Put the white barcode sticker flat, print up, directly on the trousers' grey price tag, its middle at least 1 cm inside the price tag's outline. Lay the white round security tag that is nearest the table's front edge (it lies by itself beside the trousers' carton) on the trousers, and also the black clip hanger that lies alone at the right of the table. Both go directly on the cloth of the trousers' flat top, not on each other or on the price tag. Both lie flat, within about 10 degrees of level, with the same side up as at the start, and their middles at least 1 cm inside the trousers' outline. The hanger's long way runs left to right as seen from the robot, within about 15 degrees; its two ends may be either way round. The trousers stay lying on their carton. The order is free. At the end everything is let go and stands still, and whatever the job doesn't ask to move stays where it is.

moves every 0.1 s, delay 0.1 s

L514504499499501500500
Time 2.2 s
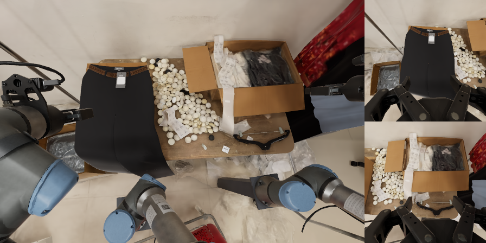C571 R629621327494588547599500513087 L420619297493587548599499516088

L529508497498502500500
L551514495497504500500
L561516493496505501500
L570519493495506501500
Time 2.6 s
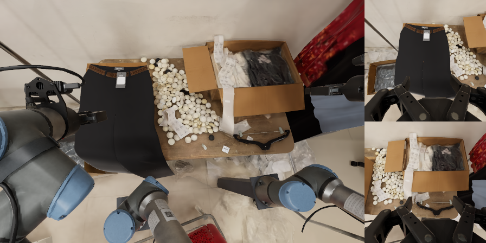C571 R629621327494588547599500513087 L432623296495589546599499513088

L571519492495506501500
L573520492495506500500
L573519492495506500500
L573520493495506500500
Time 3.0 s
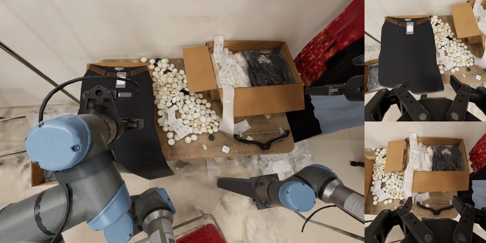C571 R629621327494588547599500513087 L458630294497592540600501505088

L573520493495507501500
L572521492495507501500
L573520492495506501500
L573519493496506500500
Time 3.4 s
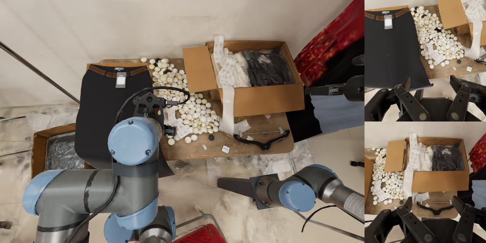C571 R629621327494588547599500513087 L485637291500594534600501496088

L573519493496506500500
L573519493495506500500
L573519493495506501500
L572522493495506501500
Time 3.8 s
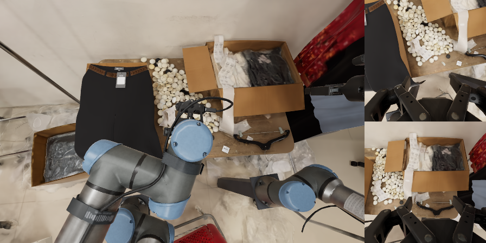C571 R629621327494588547599500513087 L512644289502596528599501489088

L570526493496506500500
L568533494496506500500
L565537494496506500500
L561545495497506500495
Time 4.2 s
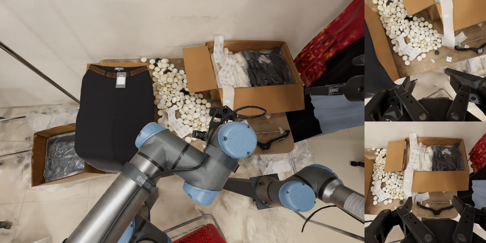C571 R629621327494588547599500513087 L537655287504597522598501481088

L557549495497506500495
L551556496498506500489
L547560496498506501494
L540564498499506500489
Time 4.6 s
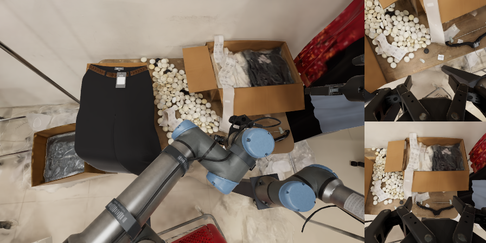C571 R629621327494588547599500513087 L558673285505598519596500474079

L536568498498505501494
L531570498499505500488
L530571498499505500494
L528570499500505500489
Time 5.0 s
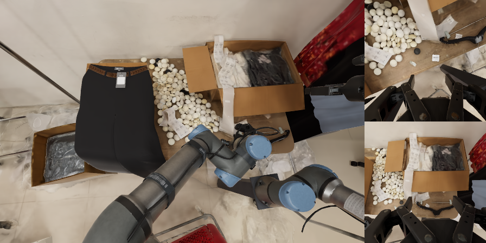C571 R629621327494588547599500513087 L571698285506598517594500467068

L528571499499505501494
L526571503500504500491
L524572508500503500500
L518566512
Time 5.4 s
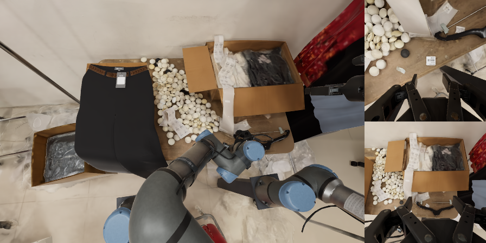C571 R629621327494588547599500513087 L580724286506598516593500462057

L513559513
L507542511
L505530509
L503513505
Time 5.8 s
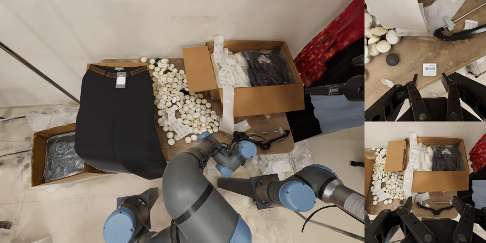C571 R629621327494588547599500513087 L585743290506598516592500461056

L502506502
hold
hold
L502513502500501500494
L505525504499502500494
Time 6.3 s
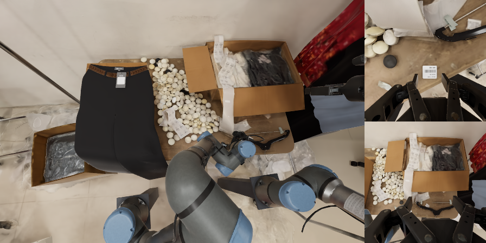C571 R629621327494588547599500513087 L585746291506598516592500461056

L505529504499501500493
L503523504
L501512502
L500505501
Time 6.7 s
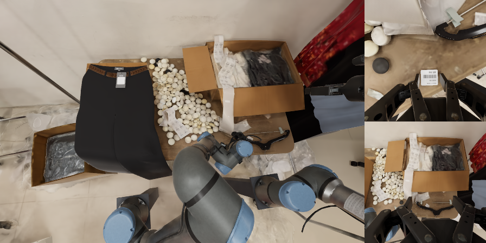C571 R629621327494588547599500513087 L587755292507599515592500460049

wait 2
L500501500
hold
L500503500
L500503500
L500504500
L500503500
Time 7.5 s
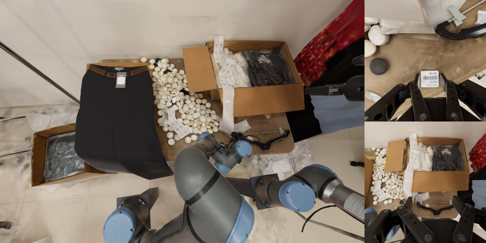C571 R629621327494588547599500513087 L587756292507599515592500460048

L500502500
L500502500
L500502500
L500502500
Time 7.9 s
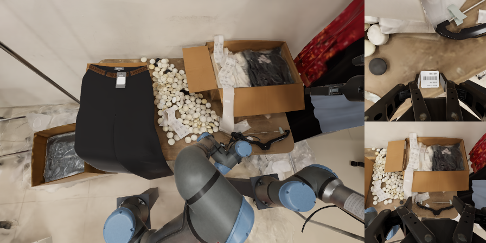C571 R629621327494588547599500513087 L587757292507599515592500460048

L500502500
L500503500
L500502500
L501502501
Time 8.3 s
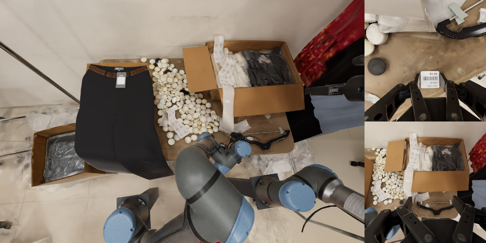C571 R629621327494588547599500513087 L587758292507599515592500460049

L500500500
hold
L499499499
L499498499
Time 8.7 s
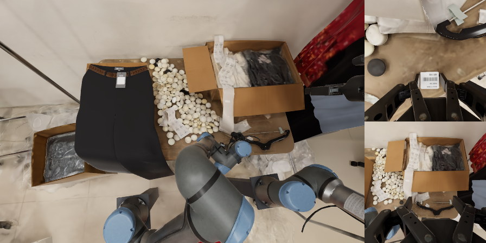C571 R629621327494588547599500513087 L587758292507599516592500460049

hold
hold
hold
L500499500500500500481
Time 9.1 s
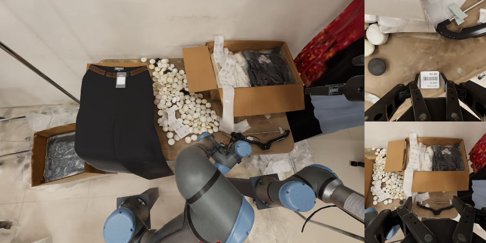C571 R629621327494588547599500513087 L587757292507599515592500460049

L500499500500500500481
L500499500500500500482
L500499500500500500489
L500500500500500500489
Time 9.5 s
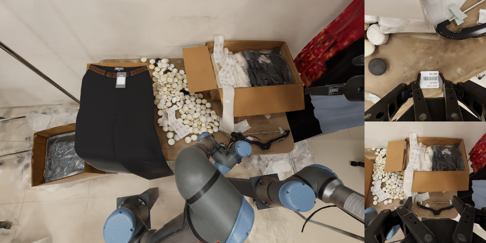C571 R629621327494588547599500513087 L587757292507599515592500460041

L500500500500500500489
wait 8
L498486498
L497471497
L488454498500499500490
L481449500500498500490
L468443505500496500490
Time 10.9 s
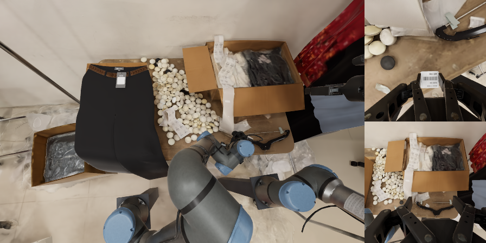C571 R629621327494588547599500513087 L584746291506599515592500461041

L461441508500495500490
R503508498500496500500 L455439511501495500490
R506517496499492499500 L455439510501495500490
R510529494498485499500 L455439511500495500490
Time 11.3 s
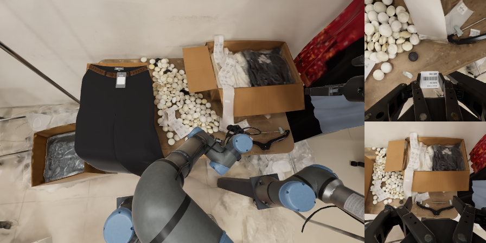C571 R630622326492588546599500516087 L570724294505599516594500467041

R511534493498482498500 L455439511500494500490
R514542491498478498500 L453442513500495499490
R515546490498477498500 L451444515500495500490
R517549489497476498500 L447449519500495500490
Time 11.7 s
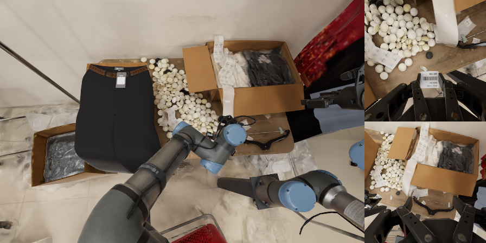C571 R634635323484590542592498539087 L553702298505599517596500473041

R516549490497476498500 L445452522500494500490
R516549489497475498500 L441459527501494500490
R516549490497475498500 L440465529500494500490
R517549489497475498500 L438473533500495500490
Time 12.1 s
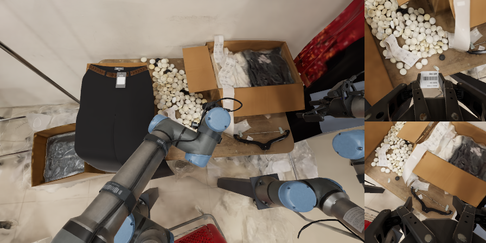C571 R640653320475591532576498565087 L532686306503598517598500480041

R517549490497475498500 L437477536500495499490
R517549489498475498500 L436485539500495500490
R516549489498475497500 L437490541500495500490
R517548489498475497500 L437497542500495500490
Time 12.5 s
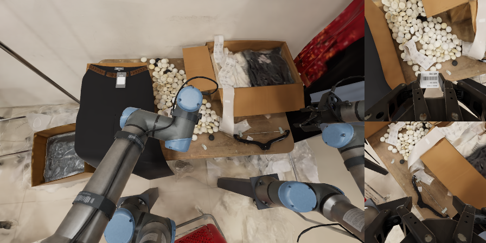C571 R647673315469593518548498588087 L506678321502598517599500488041

R517548490498475497500 L437500543500495500490
R517547490499475497488 L437502544500495500490
R516547490499475496489 L437502545500496500490
R517546490500475496481 L437503544500496500490
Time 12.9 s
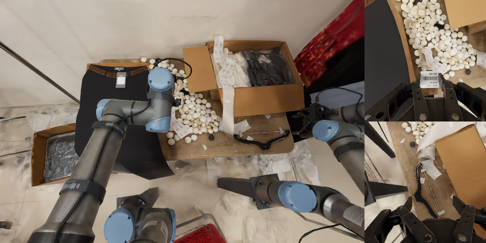C571 R653688312469595508521499598082 L485678334501598517600500493041

R517546491500476496491 L438503544500496500490
R517546491500476496484 L438503544500495500490
R516546491500475495491 L437503544500496500490
R515548491500476495483 L437503543500496500490
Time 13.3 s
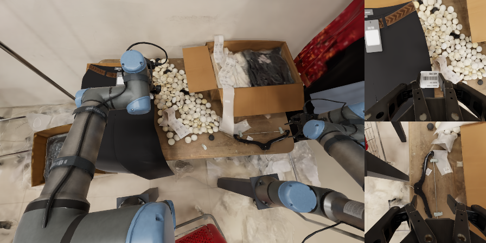C571 R659705309473596499490498599064 L462679350500598517600500499041

R515549492500477496491 L437503543500496500490
R512551493500480497489 L439505542500495500490
R510552494500482497500 L440508542500496500490
R506550496500487498500 L451514535
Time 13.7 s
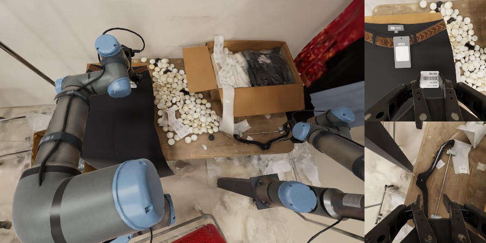C571 R664723306479598492462499593050 L439680365499598518600500505041

R504548499499490499500 L460518529499498500490
R501540500499493500500 L470524522
R500534499500495500500 L472527521
R500522499 L479525515
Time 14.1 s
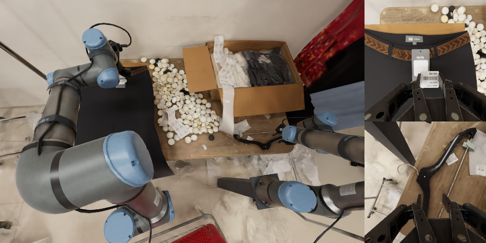C571 R665739306482598490451500587049 L425687375498599517600500507041

R500516500500498500500 L484521512
R500507500 L492511506
R500504500 L497506503
hold
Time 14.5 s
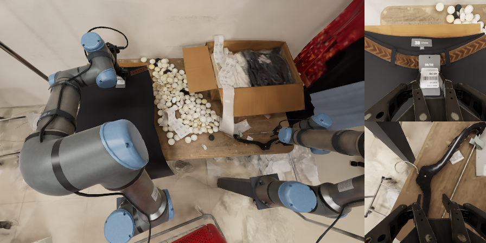C571 R665745306482598489449500586049 L420693379498599517600500507041

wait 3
L500502500
L500503500
L500503500
L500502500
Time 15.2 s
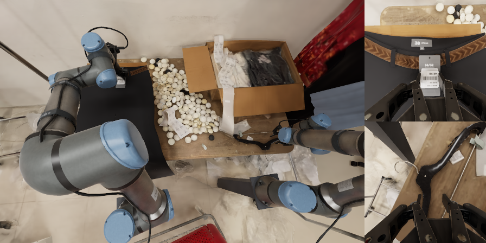C571 R665745306482598489449500586049 L420694379498599517600500507041

L501502500
L501503500
L500504500
L500503500
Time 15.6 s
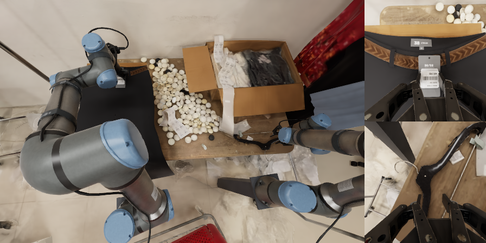C571 R665745306482598489449500586049 L420694379498599517600500507041

L500503500
L500503500
L500503499
L500502499
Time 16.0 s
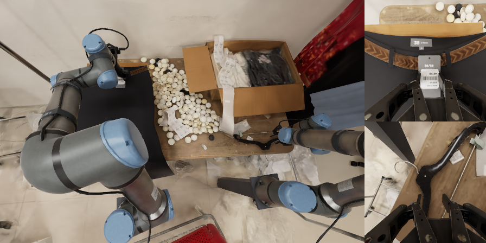C571 R665745306482598489449500586049 L420695379498599517600500507041

L500500500
hold
L500499500
hold
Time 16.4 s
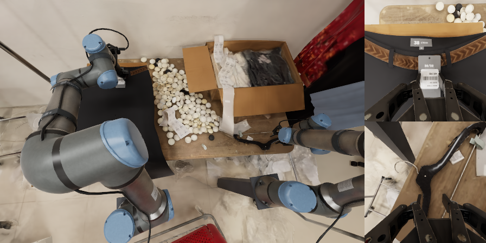C571 R665745306482598489449500586049 L420695379498599517600500507041

hold
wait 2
L500499500500500500519
L500499500500500500519
L500499500500500500519
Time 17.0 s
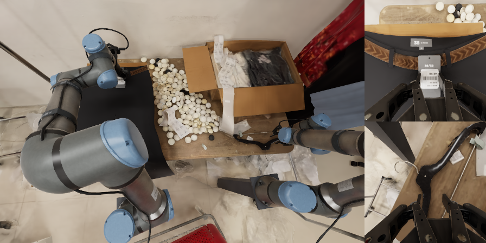C571 R665745306482598489449500586049 L420695379498599517600500507046

L500498500500500500509
L499483499
L499468499
L491449491501499500500
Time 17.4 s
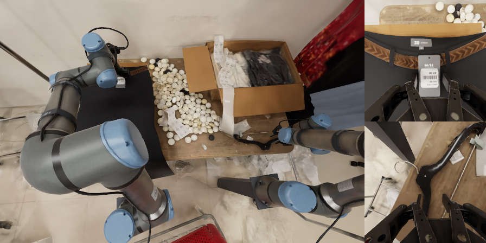C571 R665745306482598489449500586049 L420692379499599516600500507060

L483442483501498500500
R502506498 L468446467501496500500
R503512496 L459456459500495500500
R504516494500501500500 L452466450500494500500
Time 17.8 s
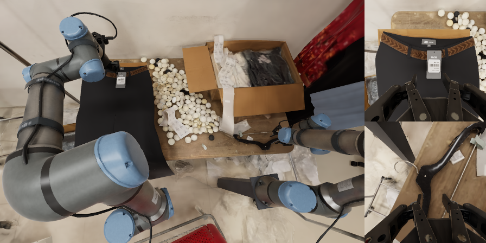C571 R666746305482598489449500586049 L412673371498598517599500511060

R504516494 L452469449500494500500
R503514496 L451472447500494500500
R502512497 L451472448500493500500
R501510499 L451472448500493500500
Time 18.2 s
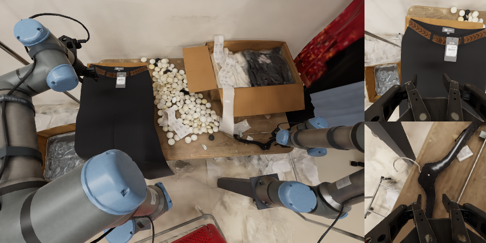C571 R667752304482598490450500586049 L393661350497599517598500519060

R501510499 L452471448500494500500
R501510500 L451472447500494500500
R501508500 L451472448500494500500
R501505500500501500463 L455475452500494500500
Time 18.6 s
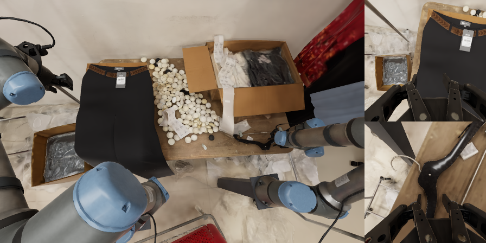C571 R667755303482598489450500586049 L377651333495599517596500526060

R500501500500501500463 L460476457500495500500
R500499500500501500464 L471482470500496500500
R500498500500500500480 L480487479
R500498501500500500484 L491494491
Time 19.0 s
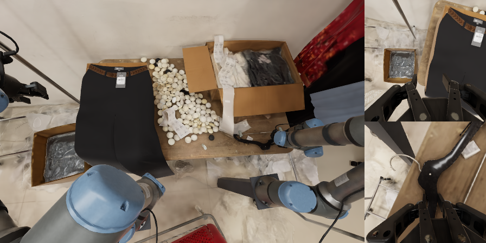C571 R667756303482598489450500587028 L364644319494599516595500532060

R500498501500500500484 L496497495
R500499501500500500484
hold
hold
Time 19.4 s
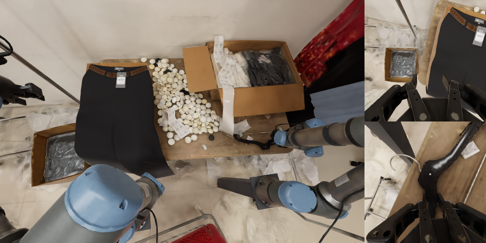C571 R667755303482598489450500587028 L362643317494599516595500533060

hold
R500486500
R500473500
R499458501
R497454501
R495440503
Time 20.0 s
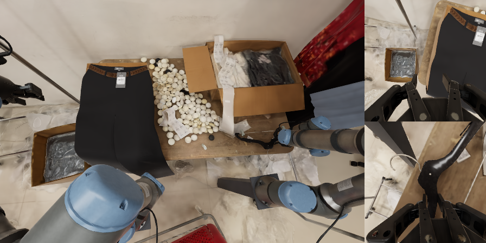C571 R667745303482598489450500587028 L362643317494599516595500533060

R493431504501499500490
R483426506
R475428508
R457439511
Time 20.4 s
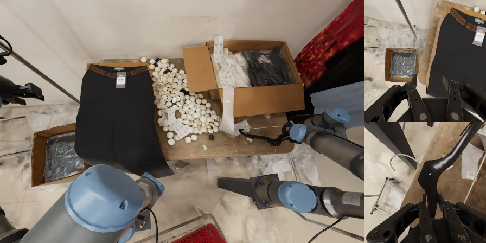C571 R663721305482598489449500586028 L362643317494599516595500533060

R446449514
R434464515
R431469517
R429474516
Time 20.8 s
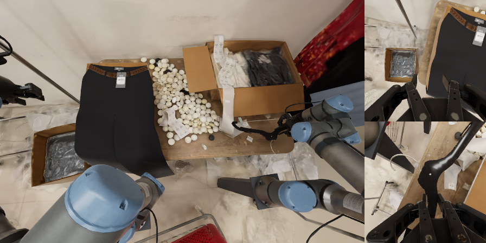C571 R643703309482598490449500586028 L362643317494599516595500533060

R428474517
R428474516499501500490
R428474516
R427476515500502500490
